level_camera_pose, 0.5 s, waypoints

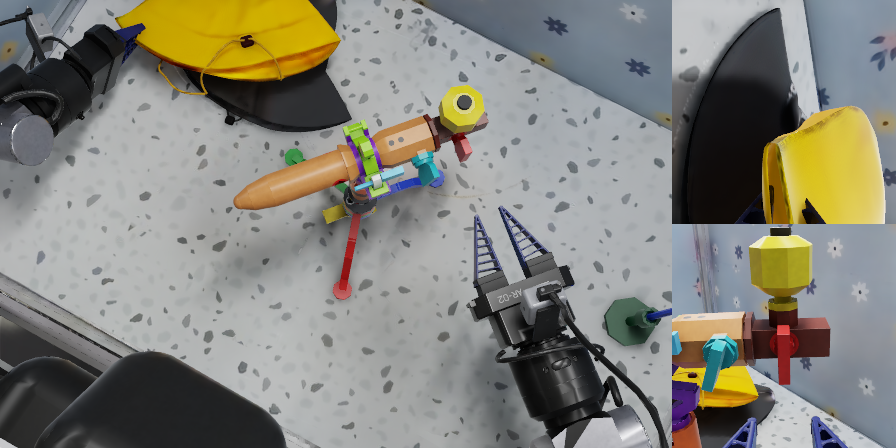R 183 1003 195, -35 -1 94, 94 1 35, 29. L -288 1214 522, 48 45 75, 37 -88 29, 11. Camera 1317, 0 98 18, 100 0 0
R546751299465499594594501535029 L428804380548545575537412529011

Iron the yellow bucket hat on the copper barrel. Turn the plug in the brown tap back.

R546751299466499594594501535029 L428813381547545576537412529000
